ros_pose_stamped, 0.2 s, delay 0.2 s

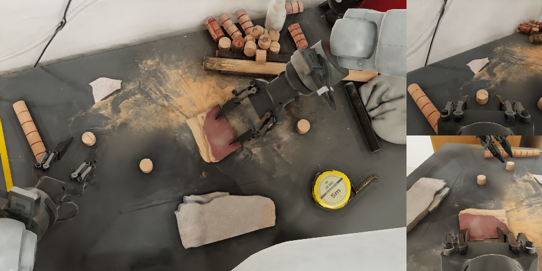R 372 -45 12, -27 72 -63, 94 35 0, 57. L 367 226 35, 70 -32 -64, -42 -91 0, 49. Camera 111 31 1076, 23 -3 -97, -12 -99 0
right_pose: {position: {x: 0.3721, y: -0.0449, z: 0.0119}, orientation: {x: -0.516, y: -0.742, z: -0.244, w: 0.351}}
right_gripper: {position: 0.0566}
left_pose: {position: {x: 0.3671, y: 0.2261, z: 0.0350}, orientation: {x: 0.884, y: -0.195, z: 0.416, w: 0.092}}
left_gripper: {position: 0.0490}

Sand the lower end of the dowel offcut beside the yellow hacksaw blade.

right_pose: {position: {x: 0.3731, y: -0.0439, z: 0.0110}, orientation: {x: -0.519, y: -0.743, z: -0.241, w: 0.349}}
right_gripper: {position: 0.0560}
left_pose: {position: {x: 0.3834, y: 0.2180, z: 0.0162}, orientation: {x: 0.885, y: -0.195, z: 0.412, w: 0.093}}
left_gripper: {position: 0.0100}
